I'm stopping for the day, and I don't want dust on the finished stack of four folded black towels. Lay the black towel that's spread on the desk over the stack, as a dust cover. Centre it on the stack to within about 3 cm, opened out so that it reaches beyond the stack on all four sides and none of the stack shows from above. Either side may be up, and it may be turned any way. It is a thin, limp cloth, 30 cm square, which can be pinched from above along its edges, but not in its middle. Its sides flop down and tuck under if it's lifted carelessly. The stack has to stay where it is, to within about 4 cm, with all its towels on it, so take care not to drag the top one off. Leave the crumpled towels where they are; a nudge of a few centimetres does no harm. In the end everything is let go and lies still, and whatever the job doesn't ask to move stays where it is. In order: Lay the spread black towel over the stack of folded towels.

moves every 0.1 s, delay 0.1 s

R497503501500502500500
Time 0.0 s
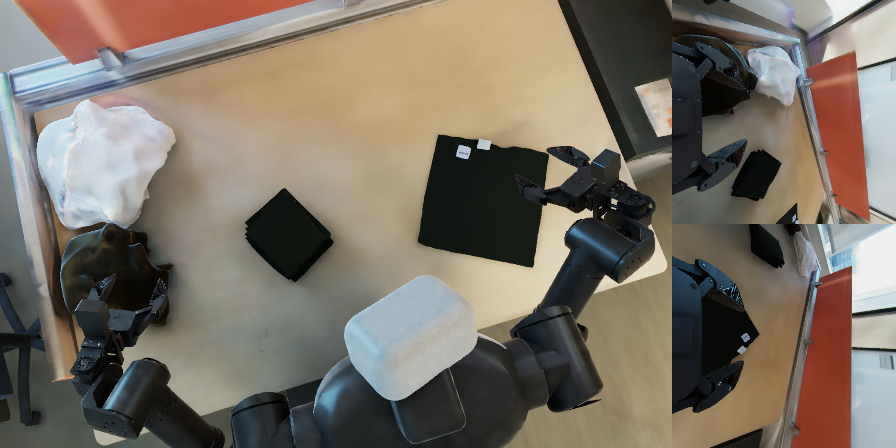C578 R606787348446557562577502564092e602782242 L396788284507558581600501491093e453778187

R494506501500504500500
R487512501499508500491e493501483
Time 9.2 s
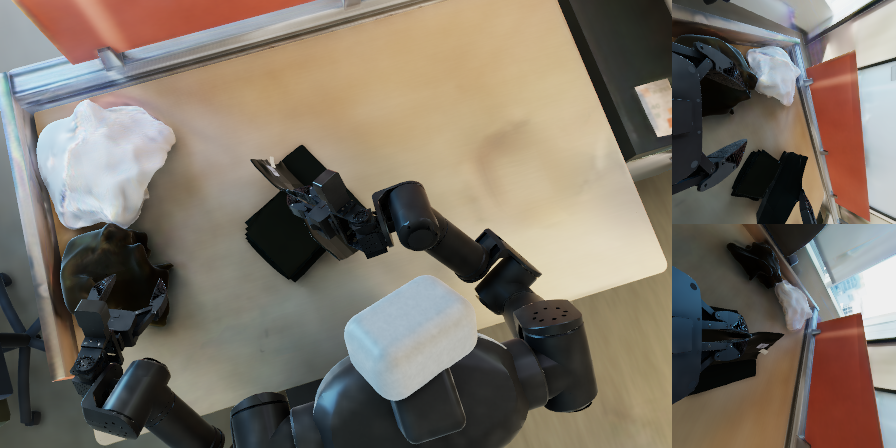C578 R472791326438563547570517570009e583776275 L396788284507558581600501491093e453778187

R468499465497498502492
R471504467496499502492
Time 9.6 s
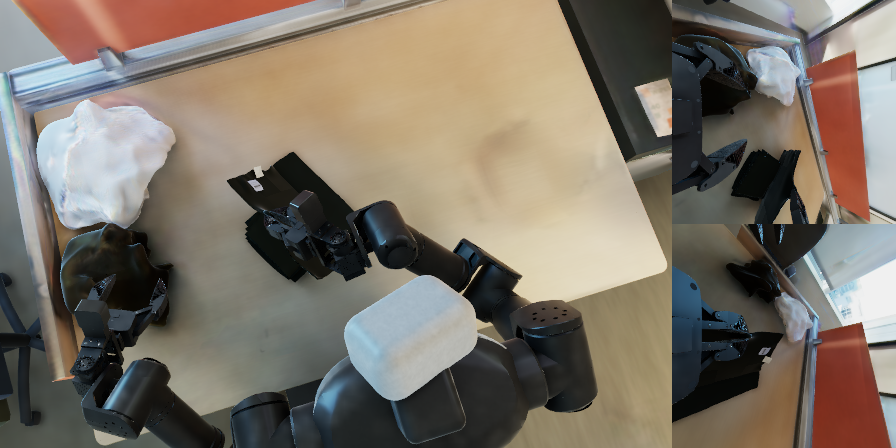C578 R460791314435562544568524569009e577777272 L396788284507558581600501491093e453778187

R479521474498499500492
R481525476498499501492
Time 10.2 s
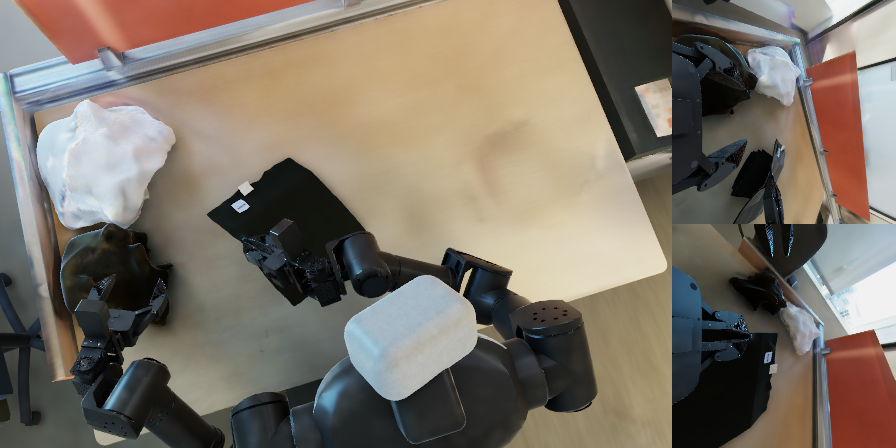C578 R449804302433561541567528568009e575778269 L396788284507558581600501491093e453778187

R487528483498499501492
R489530482e497500498
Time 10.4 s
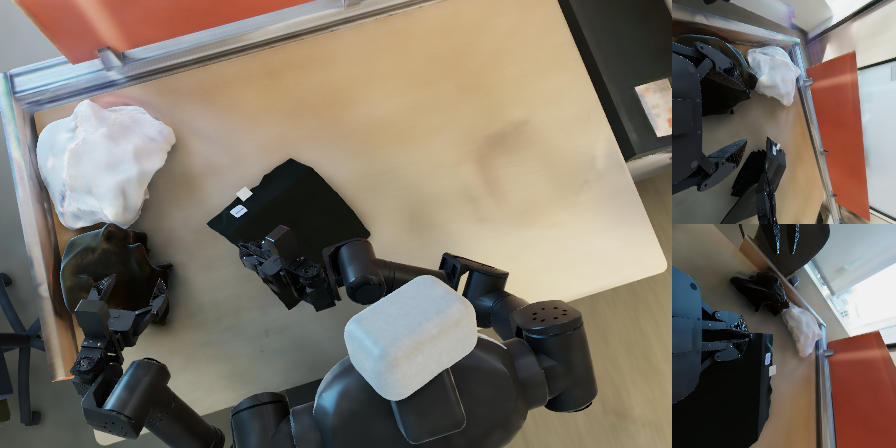C578 R446809299432561540567530568009e574778268 L396788284507558581600501491093e453778187

R490528486e496499500
R492528487499499499492
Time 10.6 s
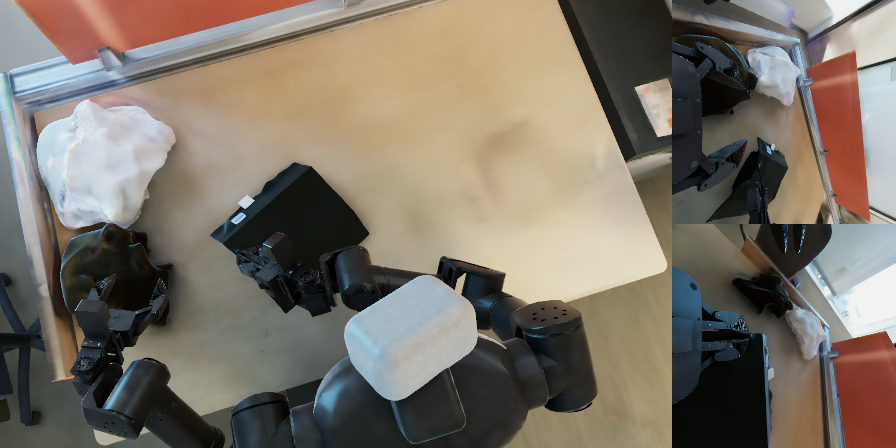C578 R443815297432561540567530568009e573778267 L396788284507558581600501491093e453778187

R492526489
R494526490
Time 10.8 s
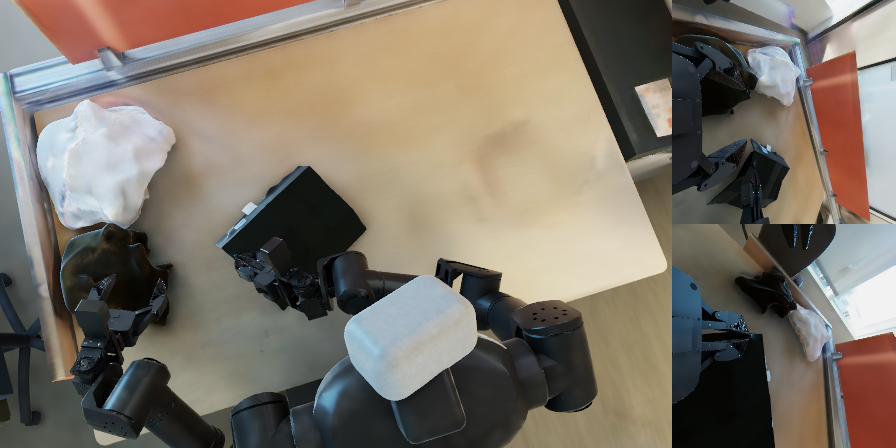C578 R442819295432561540567531568009e572778266 L396788284507558581600501491093e453778187

R496526491
R498525493e498499502
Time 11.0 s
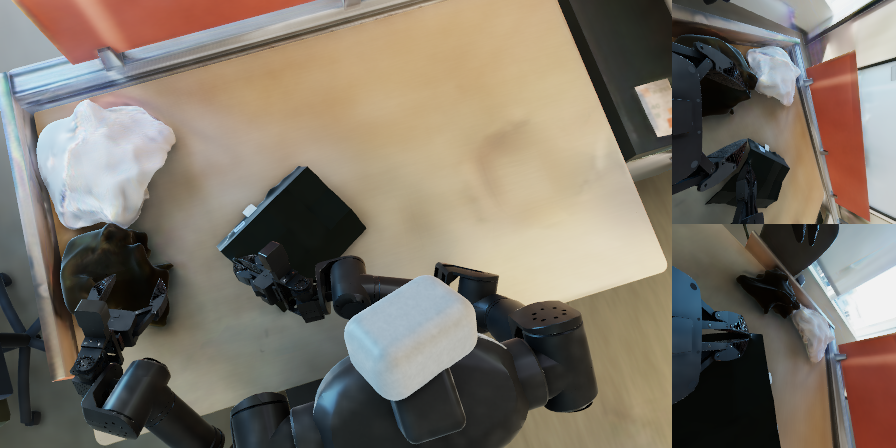C578 R441824294431561540567531568009e571778265 L396788284507558581600501491093e453778187

R499524493e498498504
R500522496
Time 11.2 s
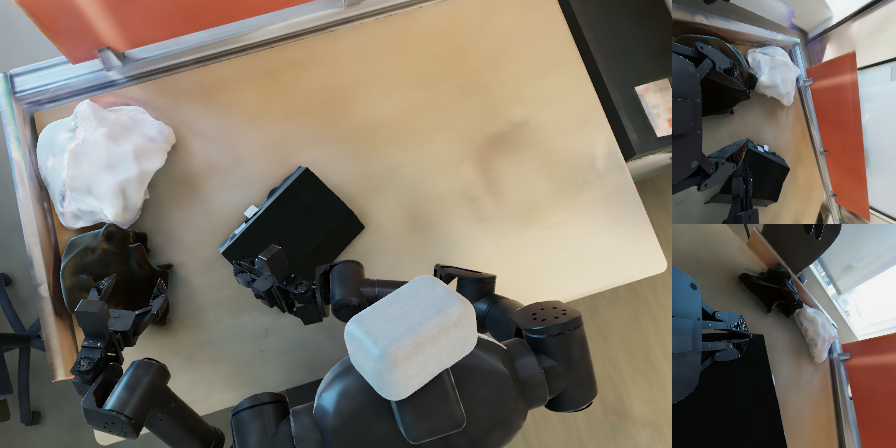C578 R440828293431561539567531568009e571778266 L396788284507558581600501491093e453778187

R501523498
R500519498
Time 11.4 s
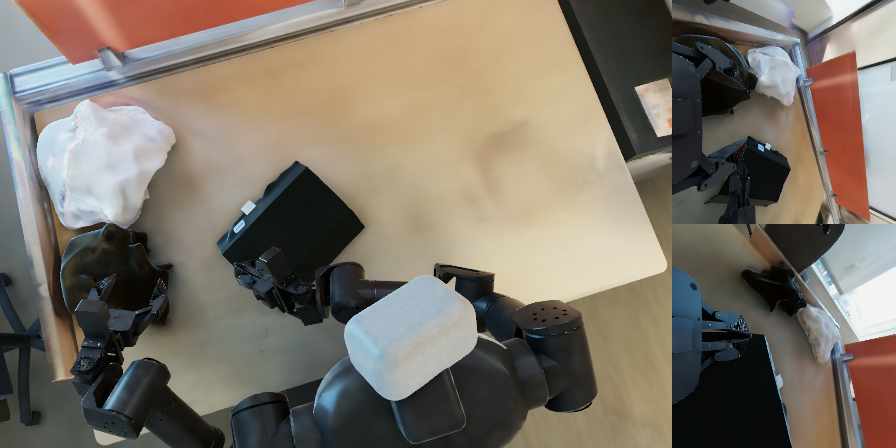C578 R440832293431561540567531568009e570778265 L396788284507558581600501491093e453778187

R501517497
R501512497
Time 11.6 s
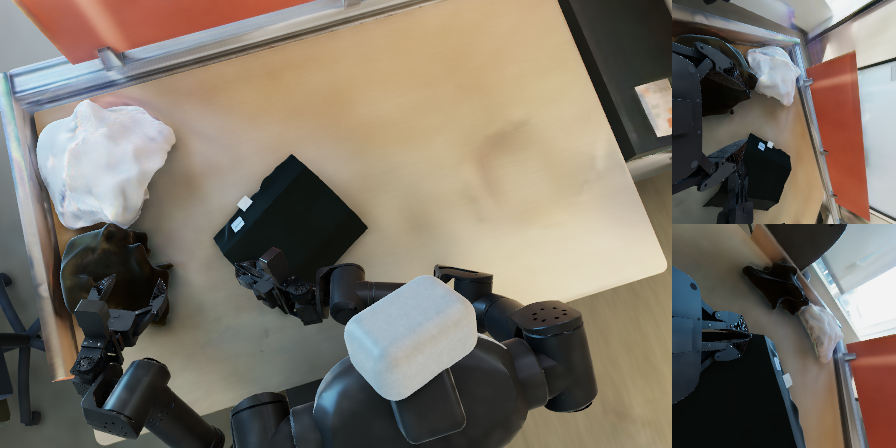C578 R440835293432561539567531568009e570778265 L396788284507558581600501491093e453778187

R501509497e500498506
R500505497e500498506
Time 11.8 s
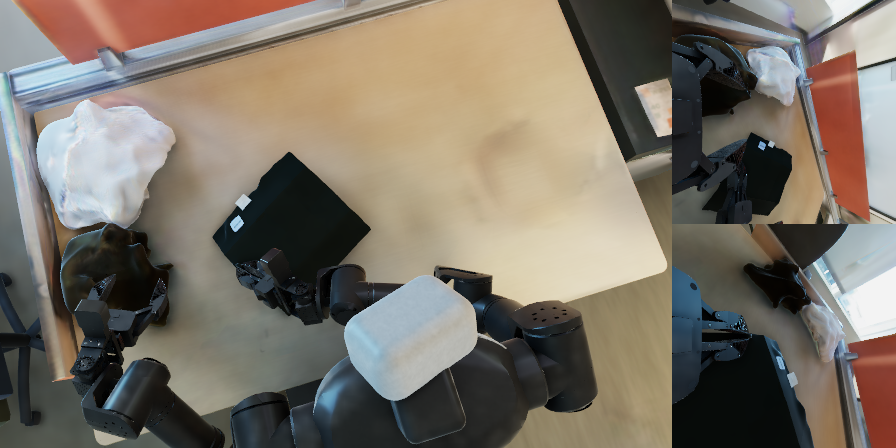C578 R440836293431561539567532567009e570778265 L396788284507558581600501491093e453778187

R502504499
R502504500
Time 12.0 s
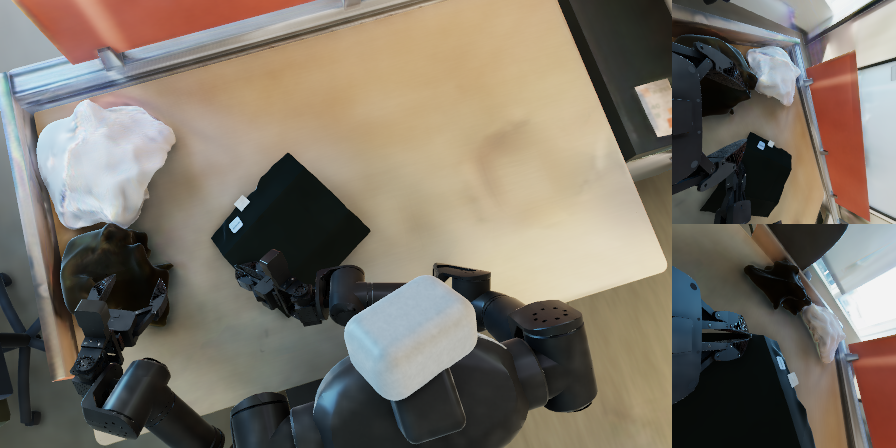C578 R440836293431561539566531568009e569778266 L396788284507558581600501491093e453778187

R502503500
R502503500
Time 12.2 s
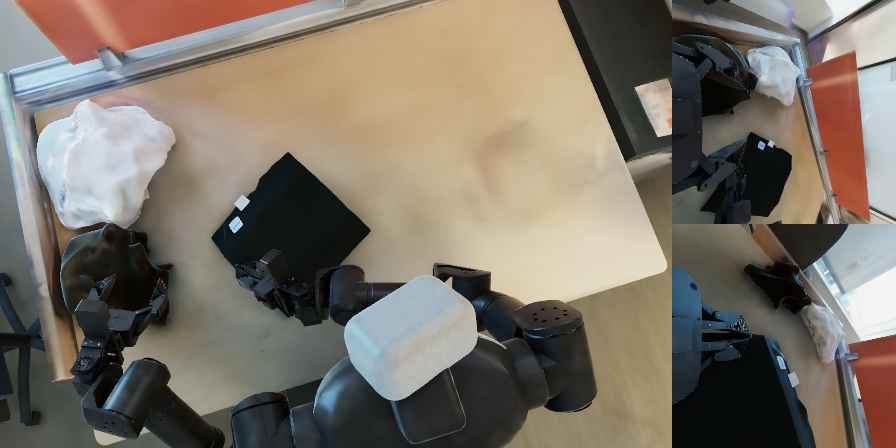C578 R440836293431561539567531568009e569778266 L396788284507558581600501491093e453778187

R502503499
R501503499
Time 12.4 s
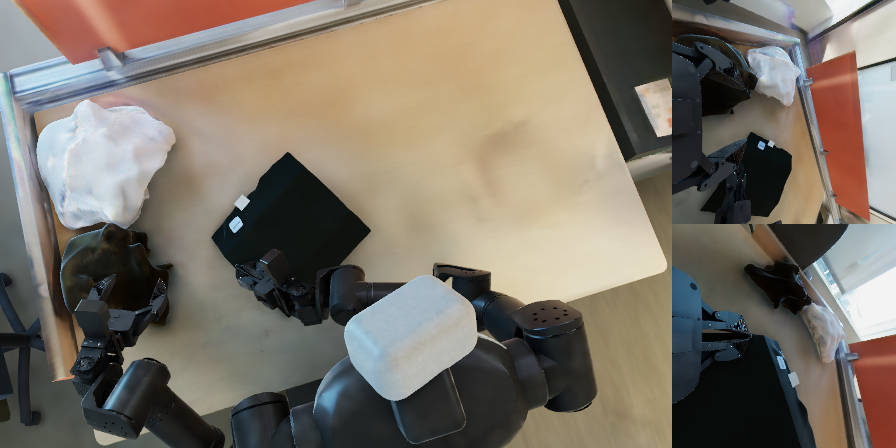C578 R440836293432561539567531568009e569778266 L396788284507558581600501491093e453778187

R501502499
hold
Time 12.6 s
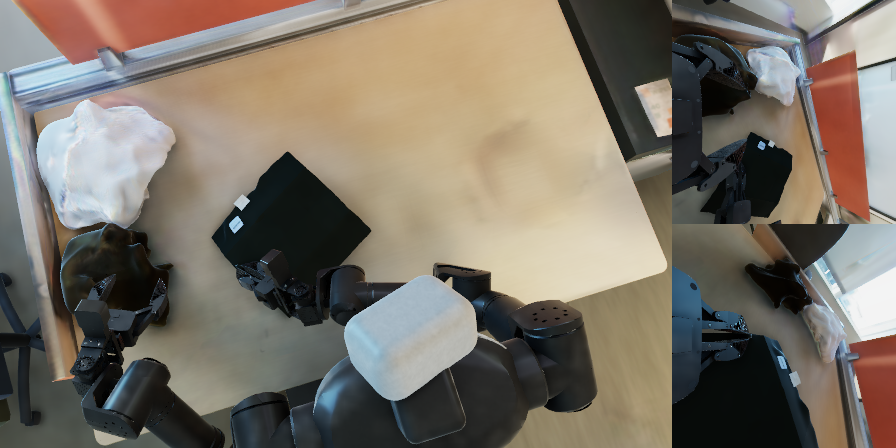C578 R440837293432562539567531568009e570778266 L396788284507558581600501491093e453778187

hold
hold
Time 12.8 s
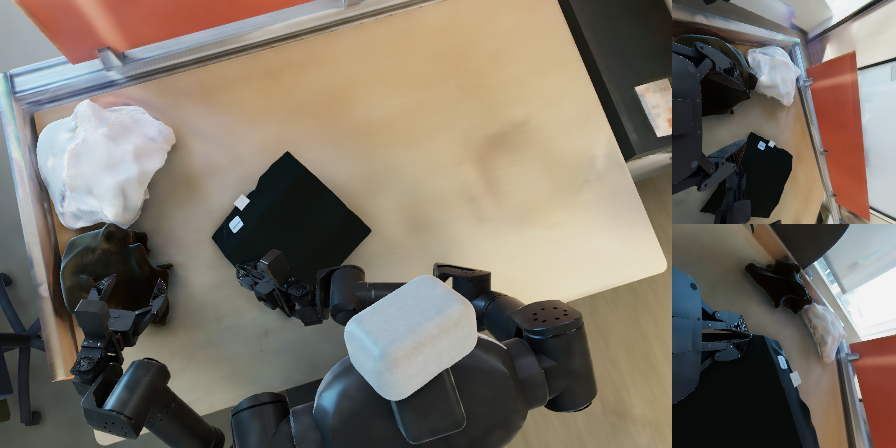C578 R440837293432562539567531568009e570778266 L396788284507558581600501491093e453778187

R500500500500500501518
R500500500500500501518
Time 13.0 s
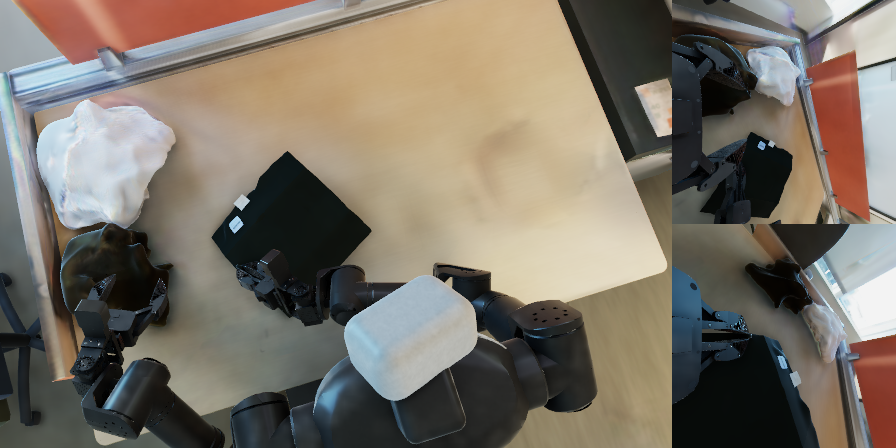C578 R440837293431561539566531568010e570778266 L396788284507558581600501491093e453778187

R500500500500500500515
R500500500500500500506
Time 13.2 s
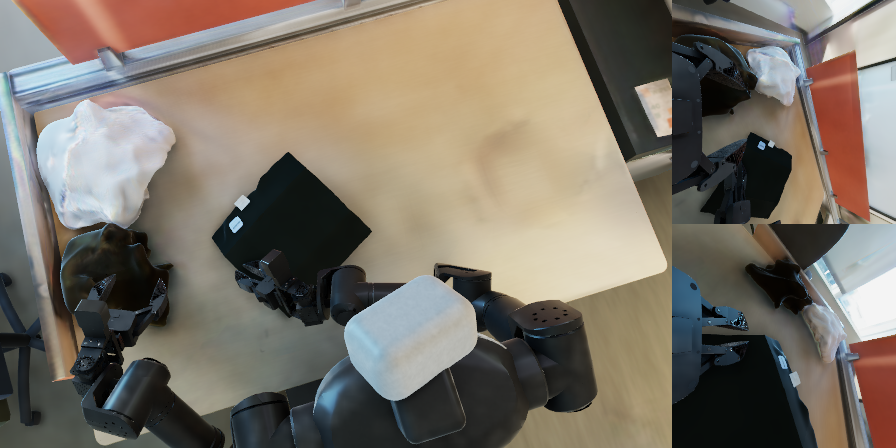C578 R440837293431561539566531568024e570778266 L396788284507558581600501491093e453778187

hold
hold
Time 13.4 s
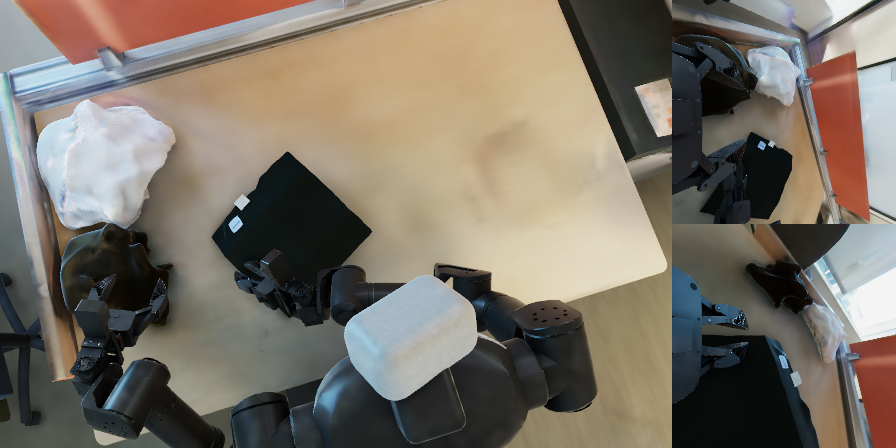C578 R440837293432562539566531568025e570778266 L396788284507558581600501491093e453778187

hold
hold
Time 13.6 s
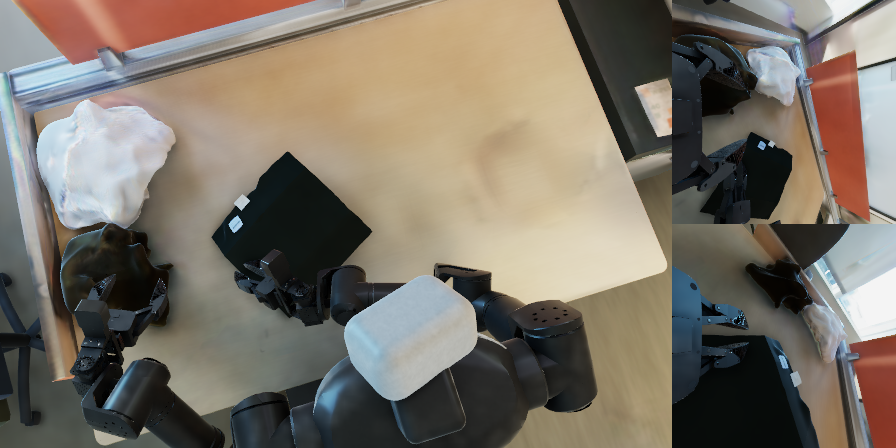C578 R440837293431561539566531568025e570778266 L396788284507558581600501491093e453778187

R498493499500500500509
R497487498500500500509
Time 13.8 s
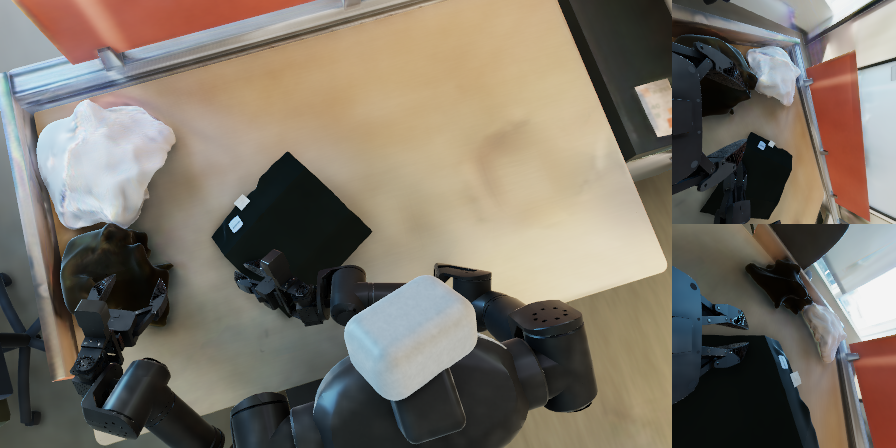C578 R440837292432562539567531568027e570778266 L396788284507558581600501491093e453778187

R498474495500500500524
R499465494500500500520
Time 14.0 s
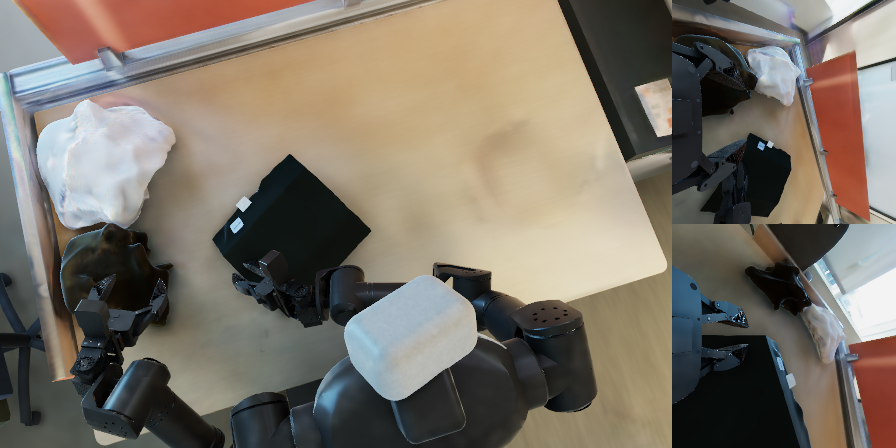C578 R440833291432562539567530568037e570778267 L396788284507558581600501491093e453778187

R503454492500500501536
R508449490501500501527
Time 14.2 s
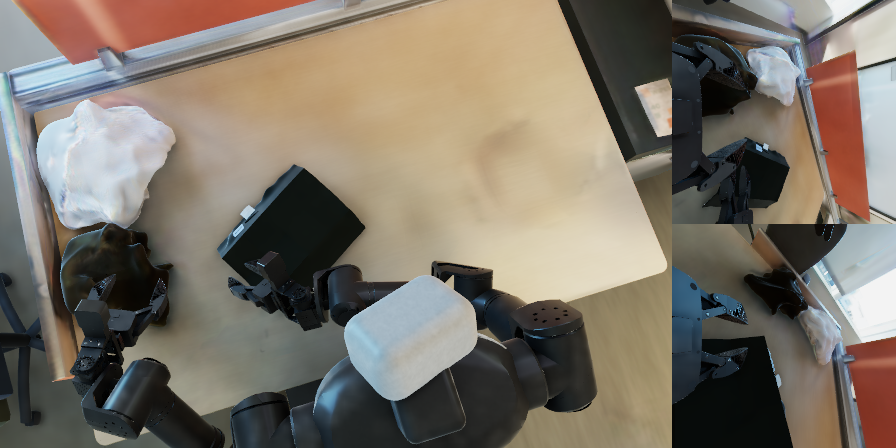C578 R441824289432563539567530568055e571778268 L396788284507558581600501491093e453778187

R510452490501500502532
R511458491500500502520
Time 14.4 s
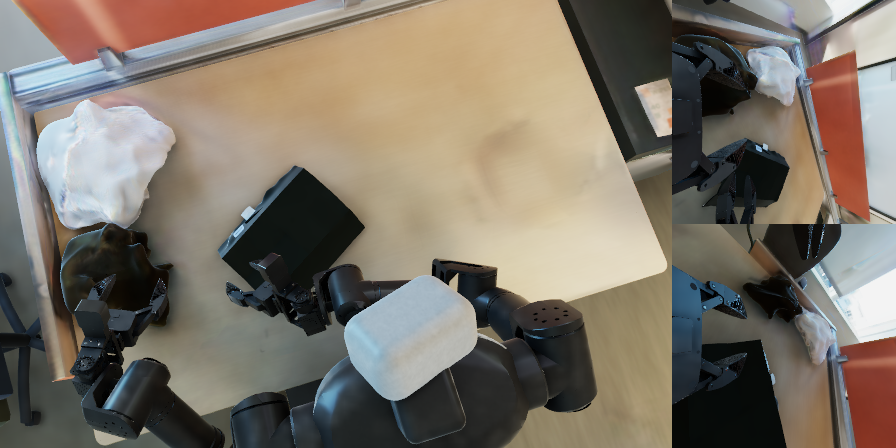C578 R443814287432561539567531568074e573777269 L396788284507558581600501491093e453778187

R510472494500500500518
R506481496500500500510e503496510
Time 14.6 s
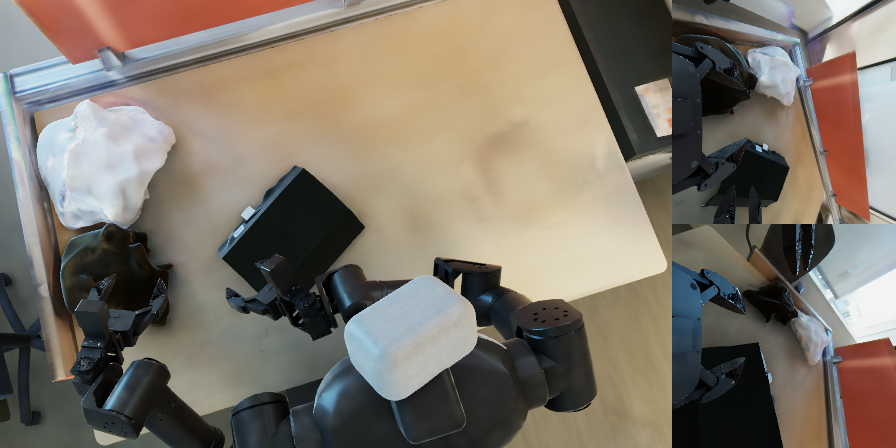C578 R445808285432562539567531568087e574777270 L396788284507558581600501491093e453778187

R503491499500500500505e502497509
R501497501
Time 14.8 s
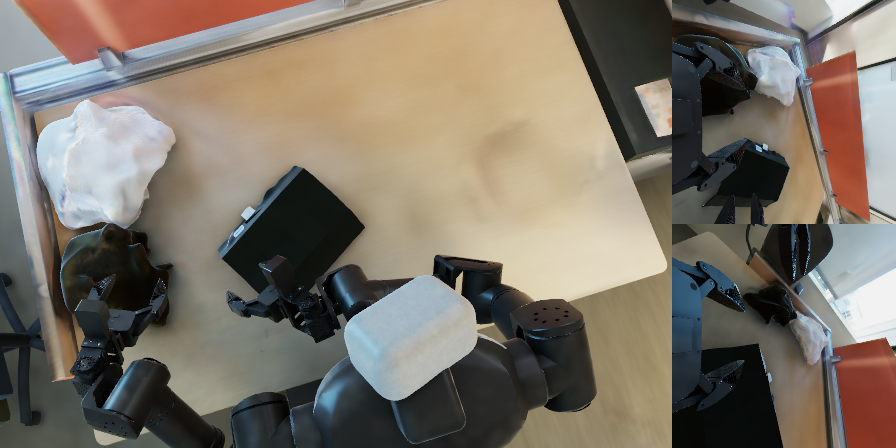C578 R446805285432562539567531568092e574777271 L396788284507558581600501491093e453778187

hold
hold
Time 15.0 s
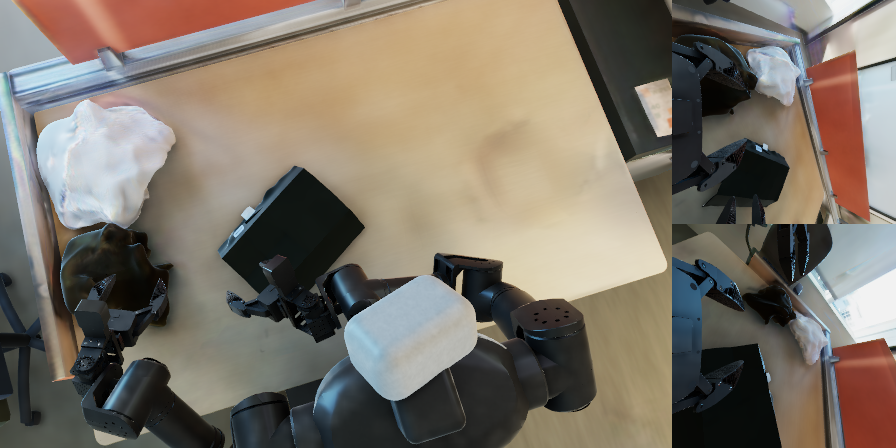C578 R446806285432562539567531568092e574777271 L396788284507558581600501491093e453778187

hold
hold
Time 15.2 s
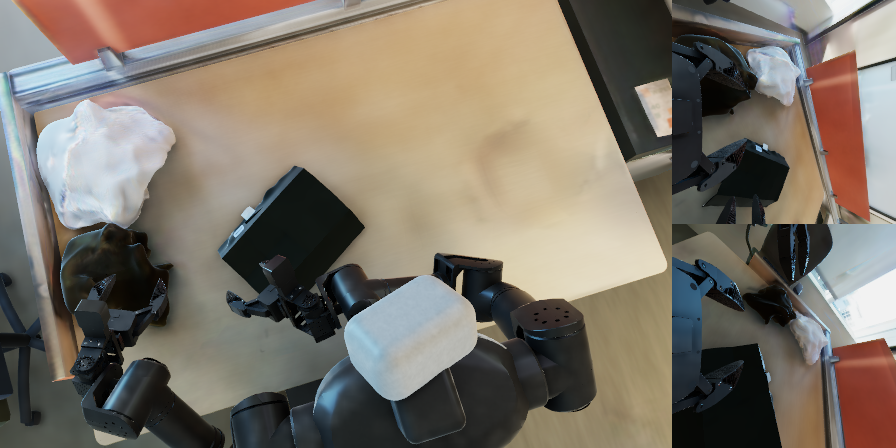C578 R446806285432562539567531568092e575777271 L396788284507558581600501491093e453778187

hold
hold
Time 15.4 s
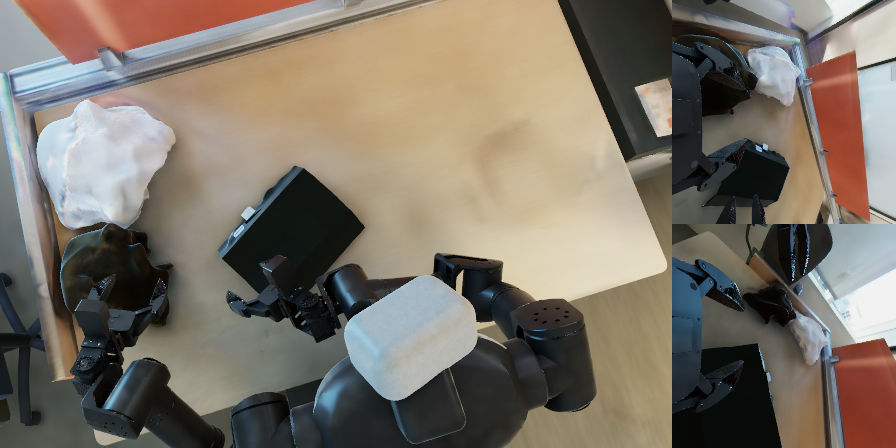C578 R446806285432562539567531568092e575777271 L396788284507558581600501491093e453778187

hold
hold
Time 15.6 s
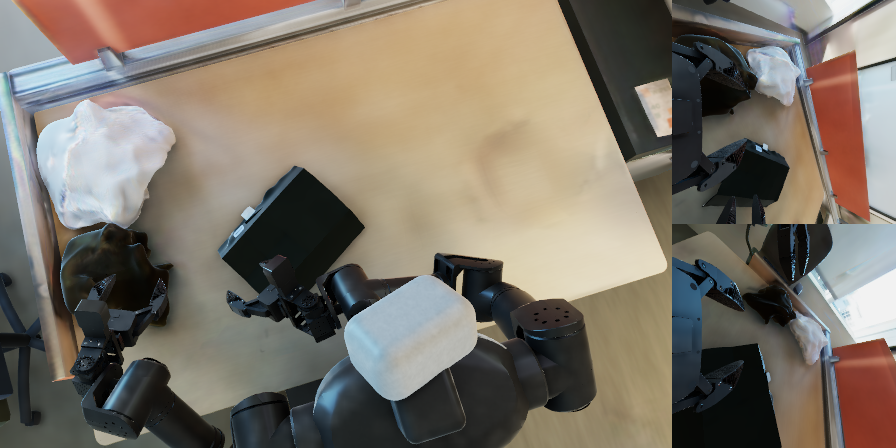C578 R446806285432562539567531568092e575777271 L396788284507558581600501491093e453778187

hold
hold
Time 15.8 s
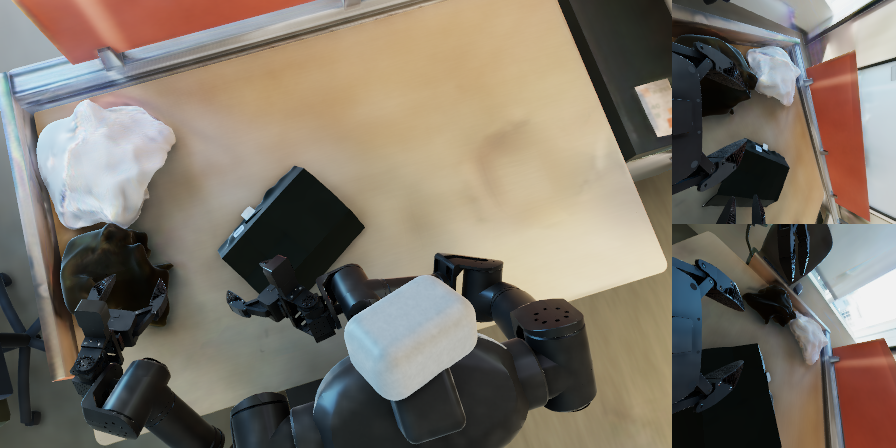C578 R446806285432562539567531568092e575777271 L396788284507558581600501491093e453778187

hold
hold
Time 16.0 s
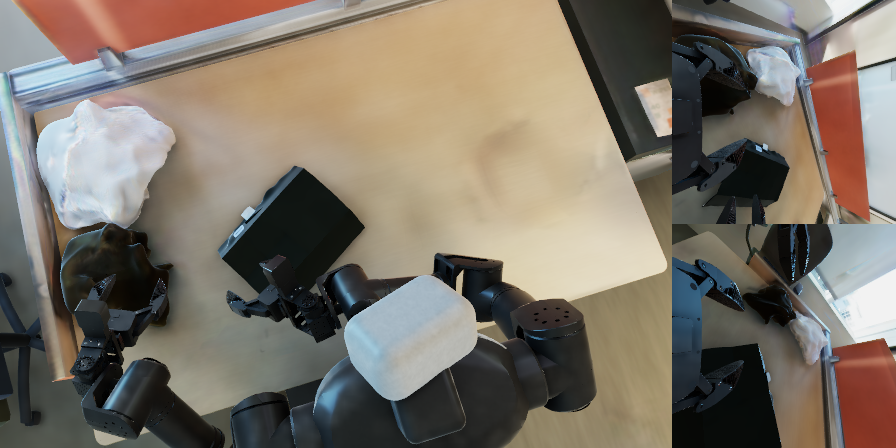C578 R446806285432562539567531568092e575777271 L396788284507558581600501491093e453778187

done
